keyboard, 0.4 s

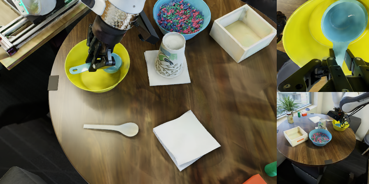R -127 550 364, -44 88 -16, 37 2 -93, 24. Camera 615, 0 89 45, 100 0 0

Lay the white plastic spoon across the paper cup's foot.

> r9 z21
